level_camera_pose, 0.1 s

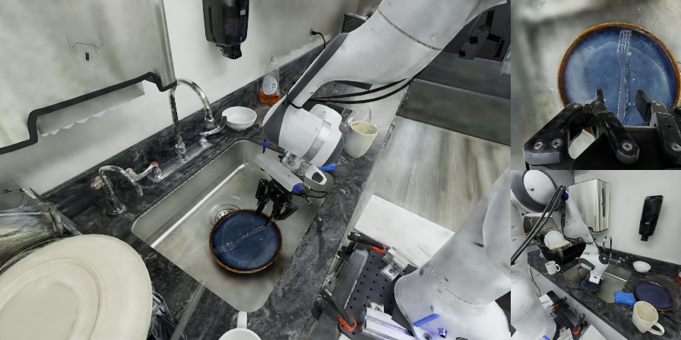R 54 570 453, -42 85 -32, -61 0 79, 44. Camera 533, 3 65 76, 100 -5 0
R513643363458585468439500579044

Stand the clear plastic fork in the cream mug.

R513648367459586470442500581044
